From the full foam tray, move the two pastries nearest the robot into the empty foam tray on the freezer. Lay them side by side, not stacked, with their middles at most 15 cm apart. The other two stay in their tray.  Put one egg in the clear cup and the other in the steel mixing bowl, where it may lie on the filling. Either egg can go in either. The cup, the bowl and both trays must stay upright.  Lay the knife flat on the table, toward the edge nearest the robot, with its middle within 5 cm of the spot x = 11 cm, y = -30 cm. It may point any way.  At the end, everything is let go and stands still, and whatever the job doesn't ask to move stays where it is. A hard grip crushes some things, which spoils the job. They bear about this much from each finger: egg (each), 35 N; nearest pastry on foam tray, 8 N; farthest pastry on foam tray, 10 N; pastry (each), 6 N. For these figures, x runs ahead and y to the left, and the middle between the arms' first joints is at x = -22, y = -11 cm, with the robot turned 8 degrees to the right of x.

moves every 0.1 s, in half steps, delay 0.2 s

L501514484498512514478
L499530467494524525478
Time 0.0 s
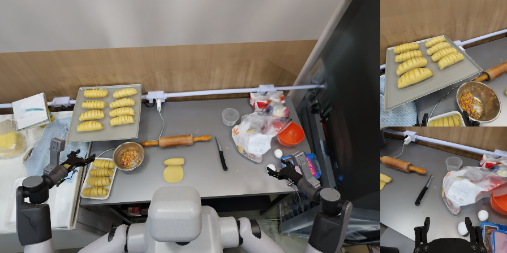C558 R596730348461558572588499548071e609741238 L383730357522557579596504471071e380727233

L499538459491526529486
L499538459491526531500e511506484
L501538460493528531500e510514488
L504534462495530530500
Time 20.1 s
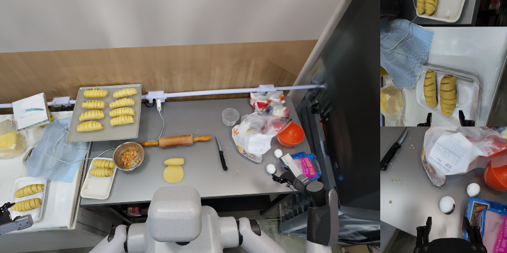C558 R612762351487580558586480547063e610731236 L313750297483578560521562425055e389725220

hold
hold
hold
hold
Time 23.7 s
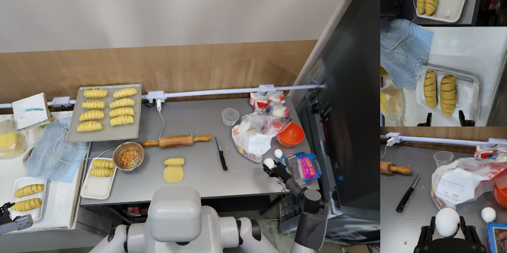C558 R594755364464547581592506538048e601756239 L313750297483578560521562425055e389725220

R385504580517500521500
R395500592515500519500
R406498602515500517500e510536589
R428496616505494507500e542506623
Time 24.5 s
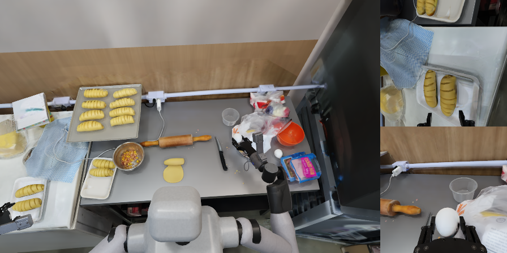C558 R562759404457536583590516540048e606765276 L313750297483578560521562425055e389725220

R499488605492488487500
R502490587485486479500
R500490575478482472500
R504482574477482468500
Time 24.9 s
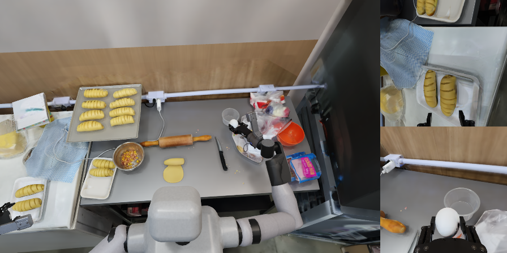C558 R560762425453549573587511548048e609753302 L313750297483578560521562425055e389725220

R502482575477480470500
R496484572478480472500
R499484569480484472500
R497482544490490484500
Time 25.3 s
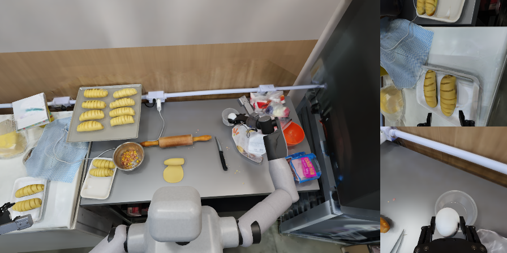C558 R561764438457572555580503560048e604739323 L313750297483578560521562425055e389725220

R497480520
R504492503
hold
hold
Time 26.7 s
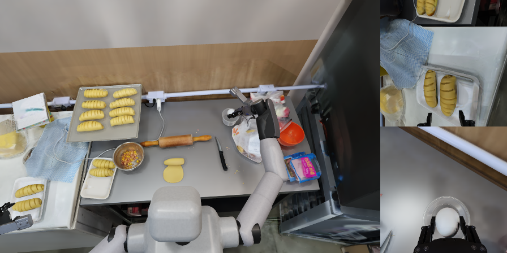C558 R560769445467585541578500563048e590726338 L313750297483578560521562425055e389725220

R495530505493500495500
R498518502496500497514
R496506501500500500508
hold
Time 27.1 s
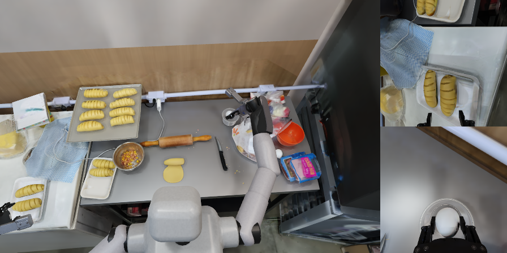C558 R559774446471588537578500563050e584725342 L313750297483578560521562425055e389725220

hold
hold
hold
hold
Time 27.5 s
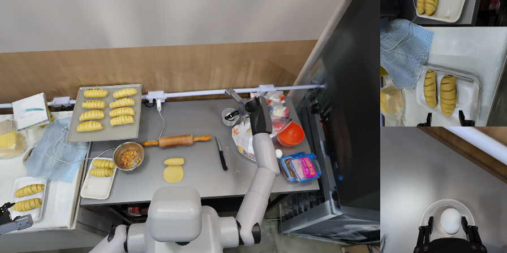C558 R559774446470588537578500563056e584725342 L313750297483578560521562425055e389725220

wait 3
R505468495507504505500
R510434489516506513500
R534412467524504512507
R551412448523504508507
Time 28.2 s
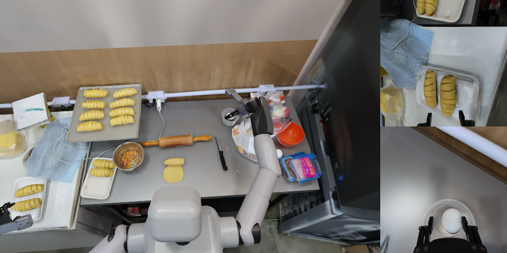C558 R559768445467585542579500561056e590726338 L313750297483578560521562425055e389725220

R573432425518500499505
R582450412513496492500
R589466405510496488500
R588468407510496488500
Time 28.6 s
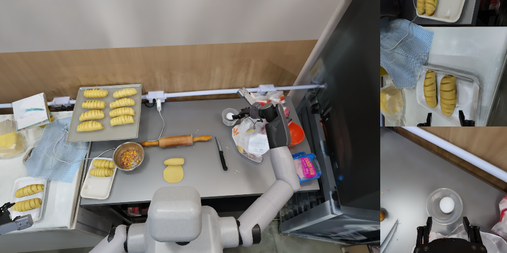C558 R571754432466578553579493561062e607728322 L313750297483578560521562425055e389725220

R590476408508500491500
R595482406503504494500
R599492407498508498500
R600498409494512501500
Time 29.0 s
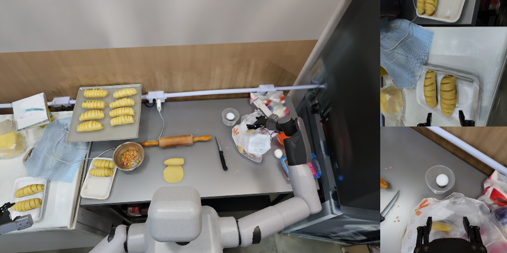C558 R588748413470577556578486561062e619724301 L313750297483578560521562425055e389725220

R602506410491516503500
R602510410491516503500
R606514410492516501500
R604516410491514503500
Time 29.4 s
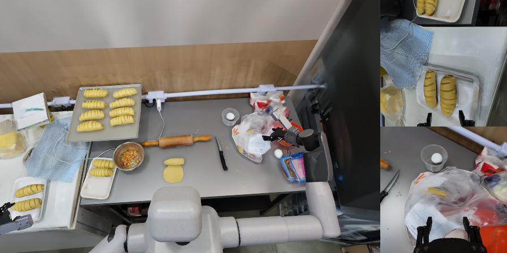C558 R607748395472578556583491555062e623716281 L313750297483578560521562425055e389725220

R597534415489516504500
R594552422489520504500
R556568455489516504500
R527572482491512503500
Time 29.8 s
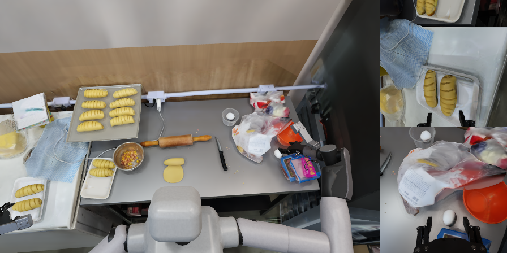C558 R625754379474580554589497546062e623708267 L313750297483578560521562425055e389725220

R502546498
R498520498
hold
hold
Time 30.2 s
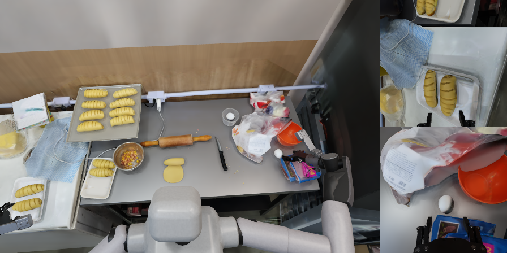C558 R629762376477582552591500541062e622706265 L313750297483578560521562425055e389725220

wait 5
R494520511498500500500
R488542522494500497500
R481562529490498496500
R483570532488498496500
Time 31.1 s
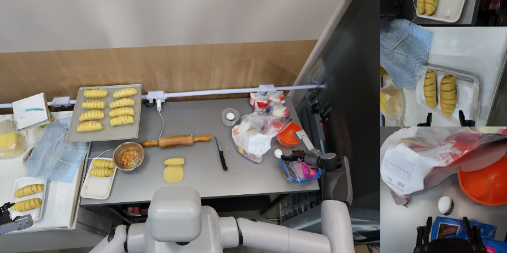C558 R628766379477583551591499541062e622708267 L313750297483578560521562425055e389725220

R486558526490500498500
R488544522494500499500
R495530517
R496526513
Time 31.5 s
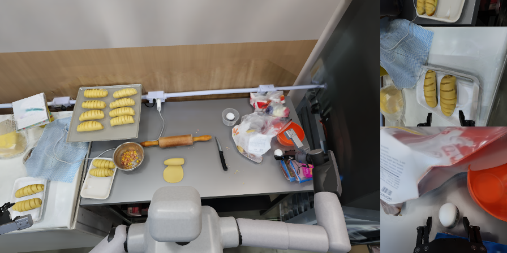C558 R624778384478586546591500542062e624711275 L313750297483578560521562425055e389725220

R499514508500502500494
R500508502500500500494
R502502498500500500488
R502502498498500500488
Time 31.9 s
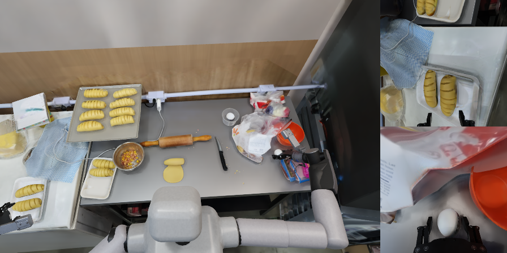C558 R624781386479586546591500542058e624713277 L313750297483578560521562425055e389725220

R502502498498500500488
R502500500500500500489
R502498500500500500492
R500498500500500500494
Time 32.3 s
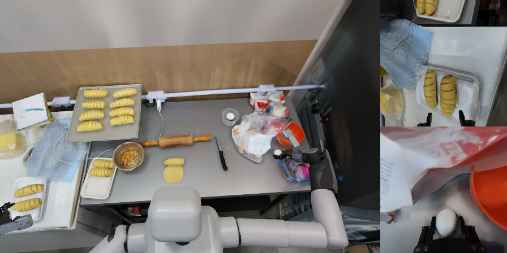C558 R624781386479586545591500542045e624713277 L313750297483578560521562425055e389725220

R502498500500502500494
R500500500500500500504
hold
hold
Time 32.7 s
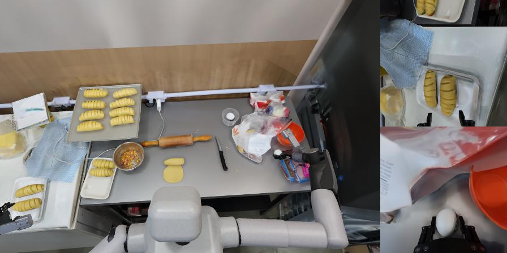C558 R624781386479586545591501542045e624713277 L313750297483578560521562425055e389725220

hold
hold
R505466493504502501500
R509432485508502501500
R510394479514502502500
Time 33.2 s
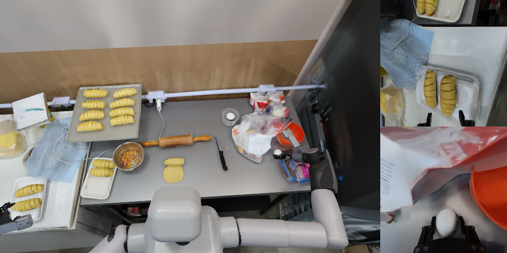C558 R624780385478586546591500542045e624712275 L313750297483578560521562425055e389725220

R508376475516502503500
R473386469517496505500
R433404466517488507500
R395450470513480508500
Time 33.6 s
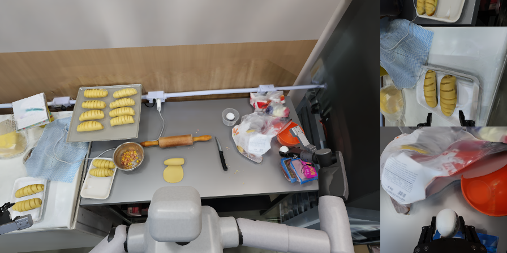C558 R623758380476580555591499542045e622706266 L313750297483578560521562425055e389725220

R378482476511478508500
R368506474509476508500
R368506474509476508500
R368506476509476508500e500518486
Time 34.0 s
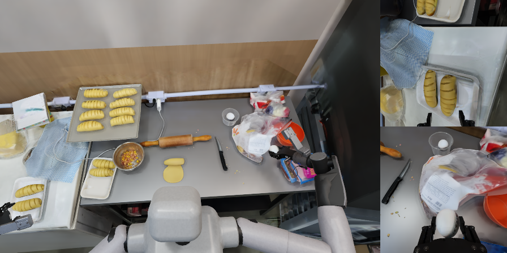C558 R600751376463574557583499555045e620704258 L313750297483578560521562425055e389725220

R366504478509476508500e505522497
R363500483507476509500
R363502483505478507500
R363502485503482505500
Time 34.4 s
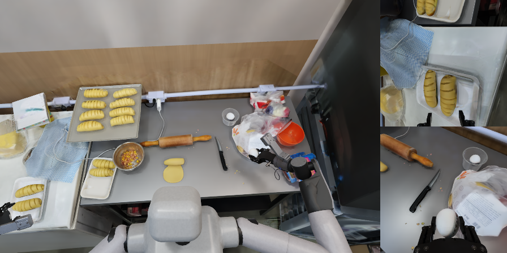C558 R573752372451568554574499568045e620706257 L313750297483578560521562425055e389725220

R361498485501482504500
R360494487503482505500
R362494489504482503500
R360496489502482502500
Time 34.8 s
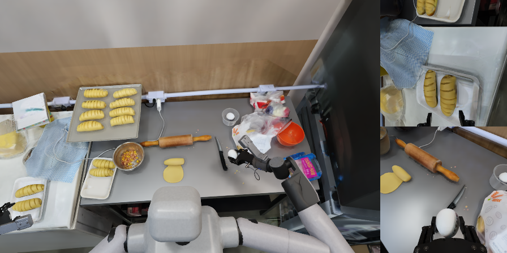C558 R547752370443565550566500575045e622711267 L313750297483578560521562425055e389725220

R358494489501482504500
R356492486501482504500
R358492487501482504500
R356492486503480505500
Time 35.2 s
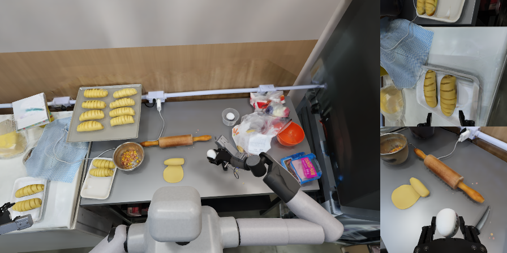C558 R521751369438564545559500581045e622720289 L313750297483578560521562425055e389725220

R356494488501480504500e426584650
R358498489500482502500e405578644
R354498490499482506500
R358502490498478500500
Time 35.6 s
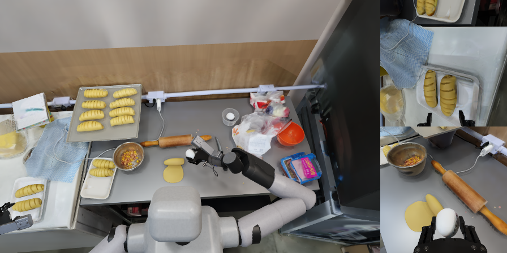C558 R494750368433562540550499586045e610732316 L313750297483578560521562425055e389725220

R361504495497478495500
R362504501499480494500
R362506501499480494500e380472573
R364508502497478493500e382460562
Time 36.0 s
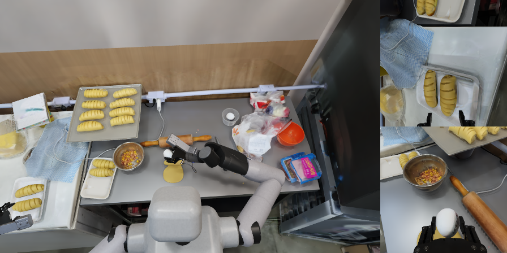C558 R466751368429564530538499592045e587737337 L313750297483578560521562425055e389725220

R367506508499480494500
R367506508499482494500
R366508504499480492500
R390506504499484494500e398440513
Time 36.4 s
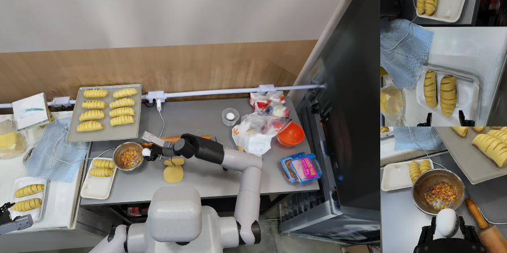C558 R439753370428567518525500597045e564730347 L313750297483578560521562425055e389725220

R414506506499488496500e420442505
R456504507501496496500
R485502504
hold
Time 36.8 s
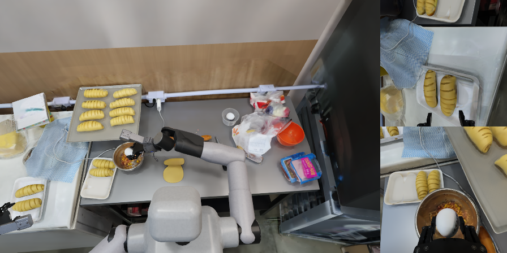C558 R422753371429569512516500599045e548723349 L313750297483578560521562425055e389725220

hold
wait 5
R494526501501500494500
R486550502500500490500
R480568501498498488500
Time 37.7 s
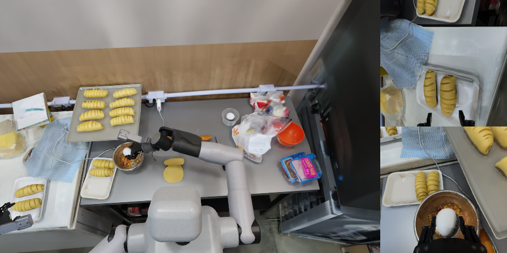C558 R421755371430570512517500599045e545722349 L313750297483578560521562425055e389725220

R478572500496500485500e456492495
R482564501498500488500e461488493
R483550503500500490500
R491540505499500494500
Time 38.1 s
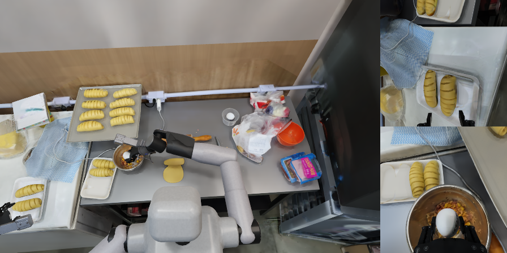C558 R417769370437577510516500599045e539722348 L313750297483578560521562425055e389725220

R494534499
R498520500500500498514
R498508500500500498508e496494499
R500500500500500500505
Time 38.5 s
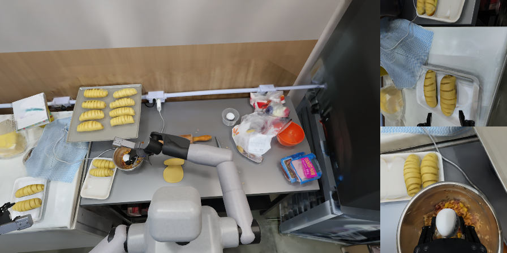C558 R416775371439579510516500599048e535722348 L313750297483578560521562425055e389725220

hold
hold
hold
hold
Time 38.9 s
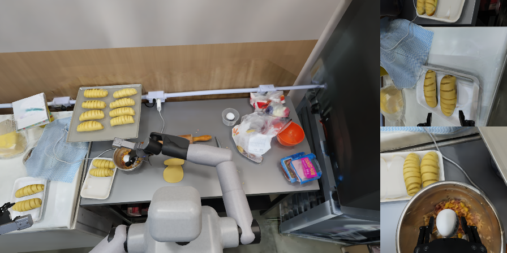C558 R416775371439579510516500599054e537721348 L313750297483578560521562425055e389725220

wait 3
R511470498501502504500
R521440497502502511500
R543408495503504519500
R561396496505506521500
R590420497502512512490
R610450498500518502490
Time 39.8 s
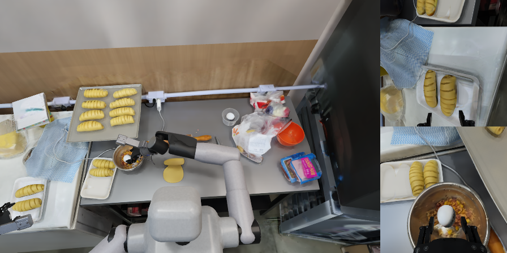C558 R424760370432572514519500598054e548721349 L313750297483578560521562425055e389725220

R622482498498522498494
R626496499498522498500
R628506497499520496500e612490470
R628504501499520496500e610482462
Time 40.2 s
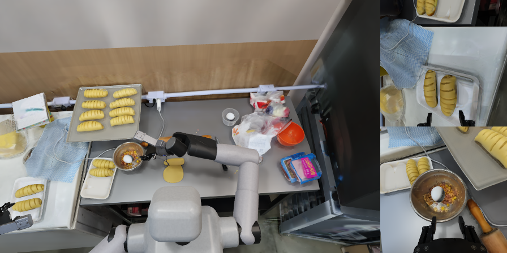C558 R447754370435572523534500594044e569721347 L313750297483578560521562425055e389725220

R629506505501522494500
R629508505499522494500
R627512505497524493500
R628514509497526493500
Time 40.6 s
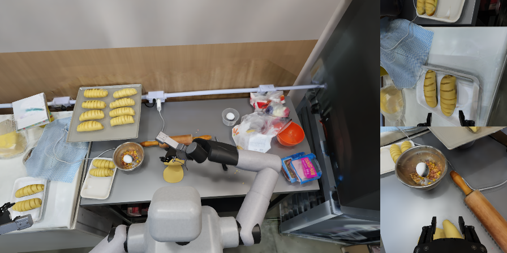C558 R473756370441575531547500588044e590720338 L313750297483578560521562425055e389725220

R628516509495528493500
R628520509493530493500
R628522513493530493500
R626524513491532492500
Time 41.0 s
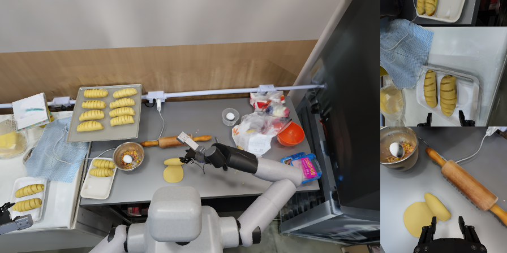C558 R499760371452579539564501577044e606719324 L313750297483578560521562425055e389725220

R628526513491532492500
R626526513491530492500
R626528513491530492500
R626530511491532490500
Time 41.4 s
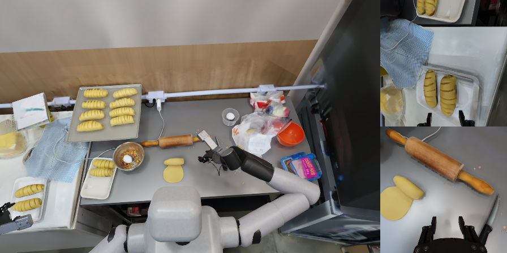C558 R524764374465583543579501561044e616719309 L313750297483578560521562425055e389725220

R604524509491526492500
R580518507493520495500
R542510505496510497500
R516506501
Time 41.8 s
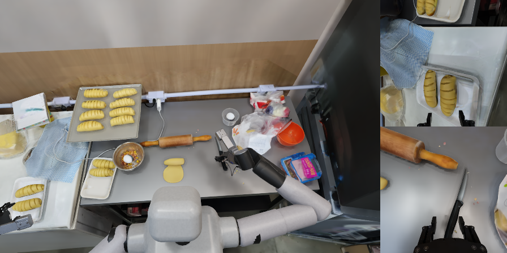C558 R544769376478587544589500546044e621719298 L313750297483578560521562425055e389725220

hold
hold
hold
hold
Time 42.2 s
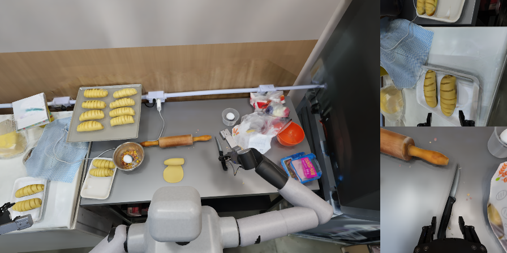C558 R546770376479587544589499545044e621720298 L313750297483578560521562425055e389725220

R501524506496516499500
R500548514492532499500
R492564511488536498500
R490564511488534496500
R490552509494520499500
R491540507
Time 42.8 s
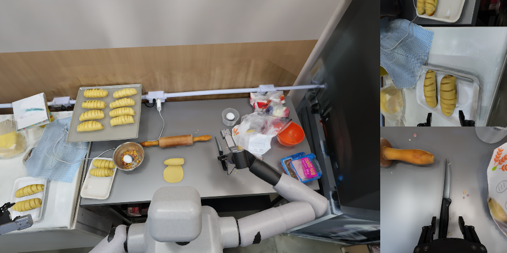C558 R547780380492590543598500520044e619721304 L313750297483578560521562425055e389725220

R497520504498500500460
R498508500498500500460
R498500500500500500468
R498500500500500500477
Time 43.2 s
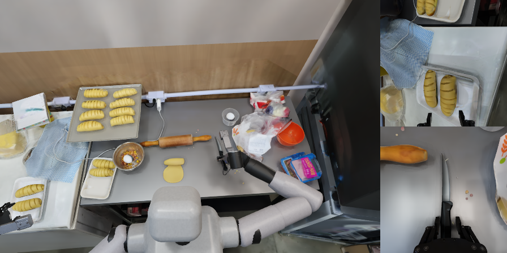C558 R546785380492591542598500518023e618722307 L313750297483578560521562425055e389725220

R498500500500500500477
R498500500500500500477
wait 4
R505488470
R510478443
R504472440502494500490
R497472447502488500490
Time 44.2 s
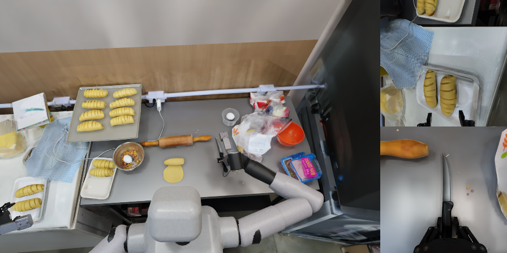C558 R547784374492591541598500519023e619722305 L313750297483578560521562425055e389725220

R482478461502474500490
R470482473502462500490
R465486478502456500490
R463490480502456500490
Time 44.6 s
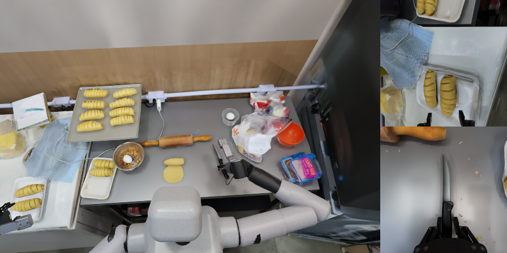C558 R543780365485591539593500536023e621721298 L313750297483578560521562425055e389725220

R463496480502458500490
R461502479500458500490
R465510480500462498490
R470516485500468500490
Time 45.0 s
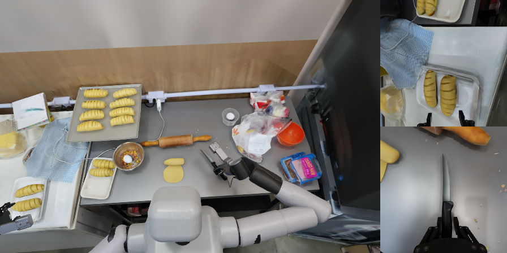C558 R535780360473591532577500564023e621721298 L313750297483578560521562425055e389725220

R484526489500482500490
R496532497
R500520498
R501508496
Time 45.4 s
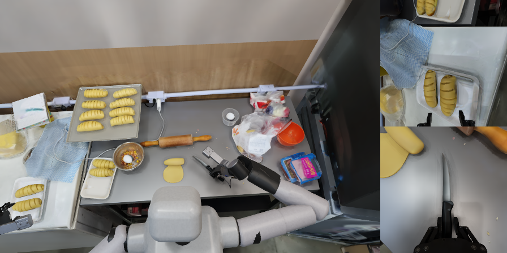C558 R531784359469590530567499574023e621722300 L313750297483578560521562425055e389725220

hold
hold
R500500500500500500515
R500500500500500500515
R500500500500500500513
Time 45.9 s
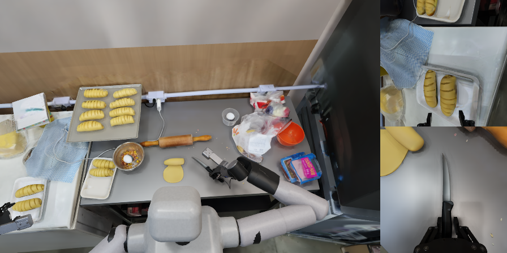C558 R531785358469591529567500574024e621722300 L313750297483578560521562425055e389725220

hold
hold
hold
hold
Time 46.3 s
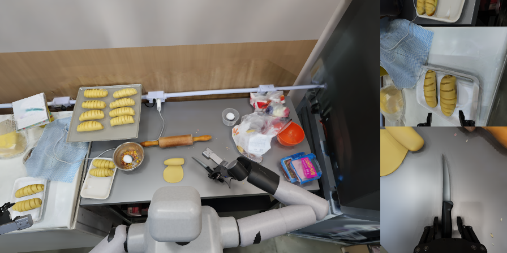C558 R531785358469591529567500574037e621722299 L313750297483578560521562425055e389725220

R502476502504500503500
R503450505505500507500
R507420509511500510500
R508404513514502512500
R508414512512502510500
R509432510511502508500
